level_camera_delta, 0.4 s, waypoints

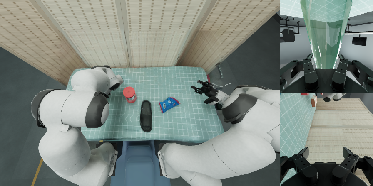R 437 680 358, -82 0 58, 0 -100 0, 85. L -424 702 221, -81 9 -58, 58 0 -82, 54. Camera 876, -1 92 38, 100 1 0

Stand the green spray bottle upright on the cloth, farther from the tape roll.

R499498499500500500500 L500495499499500500460
